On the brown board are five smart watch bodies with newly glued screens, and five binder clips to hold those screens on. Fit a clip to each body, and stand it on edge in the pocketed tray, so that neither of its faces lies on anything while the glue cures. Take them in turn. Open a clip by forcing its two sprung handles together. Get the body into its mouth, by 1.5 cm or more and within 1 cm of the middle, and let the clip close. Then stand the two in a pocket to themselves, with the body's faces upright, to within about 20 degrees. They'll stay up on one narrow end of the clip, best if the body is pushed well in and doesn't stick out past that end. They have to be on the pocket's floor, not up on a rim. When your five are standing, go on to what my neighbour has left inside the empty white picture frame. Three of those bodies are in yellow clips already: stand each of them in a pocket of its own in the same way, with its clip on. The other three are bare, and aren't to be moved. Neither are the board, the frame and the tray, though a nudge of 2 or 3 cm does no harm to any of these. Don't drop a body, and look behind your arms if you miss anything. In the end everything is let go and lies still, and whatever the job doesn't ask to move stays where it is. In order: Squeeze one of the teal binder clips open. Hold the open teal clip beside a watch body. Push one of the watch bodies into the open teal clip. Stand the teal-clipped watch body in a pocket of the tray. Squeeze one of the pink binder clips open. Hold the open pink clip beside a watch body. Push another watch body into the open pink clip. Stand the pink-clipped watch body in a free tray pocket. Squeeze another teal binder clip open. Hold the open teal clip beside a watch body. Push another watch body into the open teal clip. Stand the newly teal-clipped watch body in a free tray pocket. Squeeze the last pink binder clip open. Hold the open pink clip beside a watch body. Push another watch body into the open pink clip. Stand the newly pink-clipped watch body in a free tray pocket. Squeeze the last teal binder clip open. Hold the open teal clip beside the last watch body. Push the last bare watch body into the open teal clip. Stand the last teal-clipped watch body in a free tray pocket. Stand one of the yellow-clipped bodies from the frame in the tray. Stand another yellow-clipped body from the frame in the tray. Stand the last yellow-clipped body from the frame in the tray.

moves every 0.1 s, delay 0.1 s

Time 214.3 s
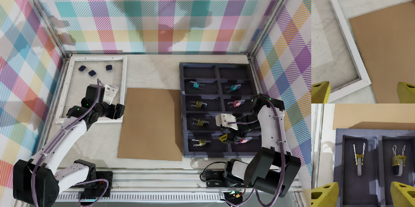C560 R567699333440579507501492600055 L453701367524578558593500462073

hold
hold
hold
hold
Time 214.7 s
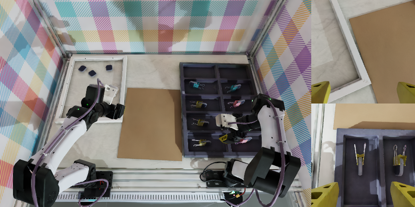C560 R567699332440580507501492600055 L453701367524578558593500462073

hold
hold
hold
hold
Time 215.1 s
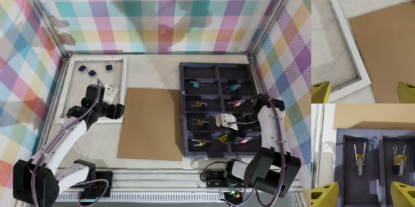C560 R567699332440580507501492600056 L453701367524578558593500462073

hold
hold
hold
hold
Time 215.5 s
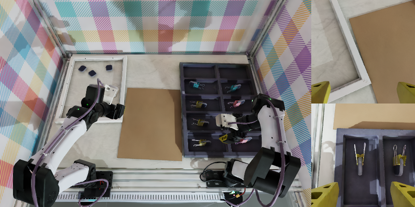C560 R567699332440580507501492600056 L453701367524578558593500462073

done
